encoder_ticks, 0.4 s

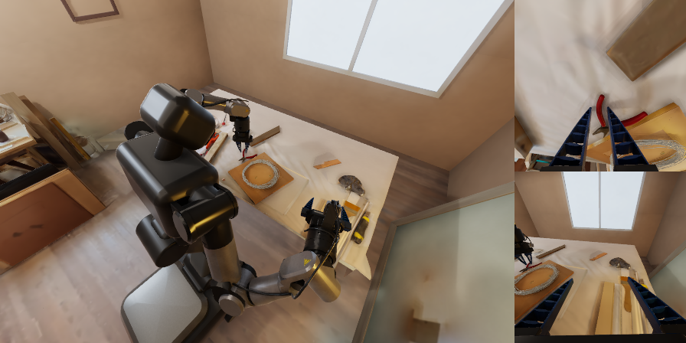R joints 7 -29 -63 -120 83 -78 47, 344 -417 219, 90 36 -24, 37 -93 3, 101. L joints -96 44 -103 -53 -56 -71 -149, 468 188 16, -9 -8 -99, 61 -79 0, 27. Camera -95 -485 825, 47 46 -76, 70 -71 0
2128,1722,1329,679,2998,1159,2579,101,953,2553,874,1442,1407,1237,350,27

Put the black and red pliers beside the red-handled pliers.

2128,1722,1329,679,2998,1159,2579,101,886,2647,874,1323,1400,1207,332,28
